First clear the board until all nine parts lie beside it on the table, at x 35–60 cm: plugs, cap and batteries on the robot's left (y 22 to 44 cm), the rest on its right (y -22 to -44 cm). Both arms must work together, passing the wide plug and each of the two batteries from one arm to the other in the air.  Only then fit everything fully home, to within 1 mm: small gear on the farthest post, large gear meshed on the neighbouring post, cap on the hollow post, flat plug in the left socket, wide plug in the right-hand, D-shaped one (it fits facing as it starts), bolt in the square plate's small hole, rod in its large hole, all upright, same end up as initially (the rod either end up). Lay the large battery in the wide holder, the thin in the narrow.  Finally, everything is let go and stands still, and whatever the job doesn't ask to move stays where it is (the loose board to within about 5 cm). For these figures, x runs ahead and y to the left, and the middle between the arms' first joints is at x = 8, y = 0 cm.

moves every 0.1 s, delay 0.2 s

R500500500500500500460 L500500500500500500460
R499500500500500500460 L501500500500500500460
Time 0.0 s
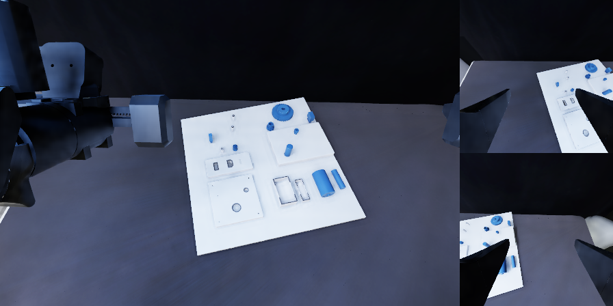C558 R584566307507563578600497493087 L456569312504563577600500495087

R500500500500500500465 L500501500500500500460
R500500500500500500487 L500501500500500500480
R501500500500500500507
hold
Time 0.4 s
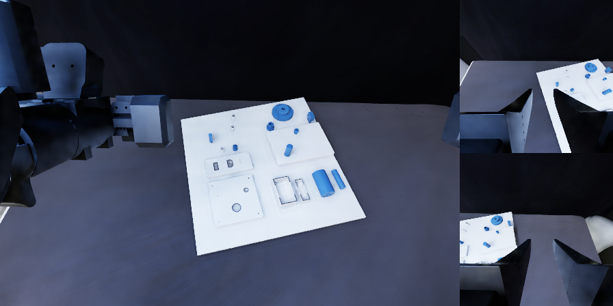C558 R584566307508563578600497493033 L456569312505564577600500494029

hold
hold
hold
hold
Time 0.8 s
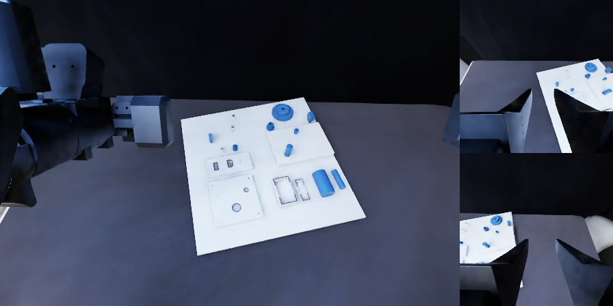C558 R584566307507563578600497493036 L456569312505564577600500494029

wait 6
R498502502
R492505508497498501500
R485510515493495501500
R477515522490493500500
R470520526487491500500
R463527529485490500500
R458533529484489499500
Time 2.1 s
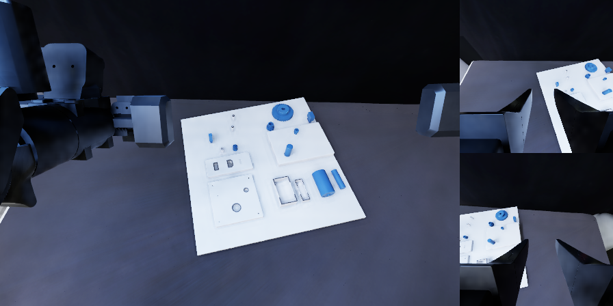C558 R577571314501570571600498500036 L456569312505564577600500494029

R451538527483488498500
R448543523482488498500
R447546519483488497500
R449547513484489496500
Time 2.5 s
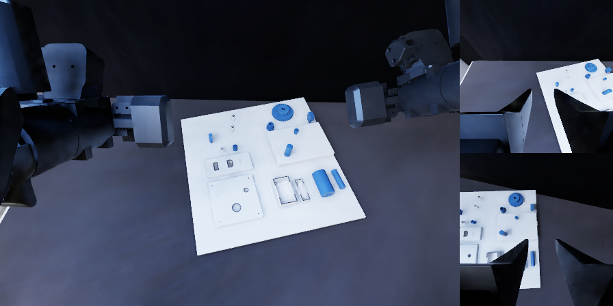C558 R560585325493585552599498517036 L456569312505564577600500494029

R451546507485489496500
R456544502486491496500
R464537499489492497500
R474528498492494497500
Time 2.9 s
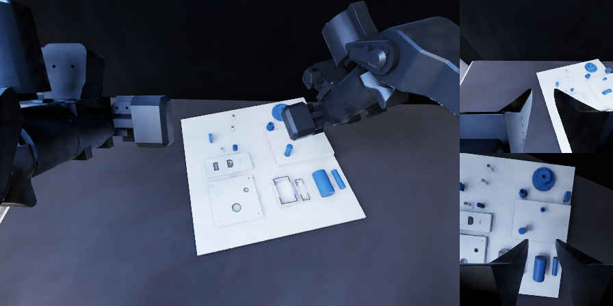C558 R537607330492596528594498534036 L456569312505564577600500494029

R485516499495497498500
R494507499
hold
hold
